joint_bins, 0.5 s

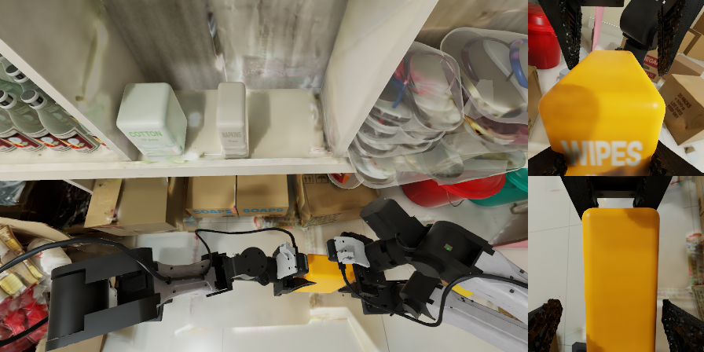R joints 43 55 39 -59 -32 -37, 67 -182 440, -21 54 -82, 96 -3 -27, 86. L joints -76 115 43 56 17 -11, 63 -119 407, -8 -96 -26, -96 1 28, 43. Camera 51 6 1038, 40 -2 -92, -3 -100 1

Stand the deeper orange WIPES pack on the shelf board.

73 136 170 67 129 73 255 123 107 132 101 87 127 1
